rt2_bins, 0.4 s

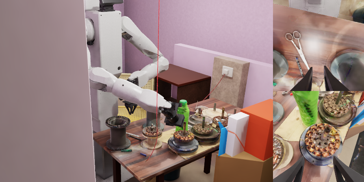R 693 35 192, -18 65 -74, 94 33 5, 53. L 273 44 129, 0 0 -100, -5 100 0, 21. Camera 1662 -1196 970, -69 64 -34, 68 73 0

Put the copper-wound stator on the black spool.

0 132 142 137 132 137 113 101 128 128 128 128 128 128 193
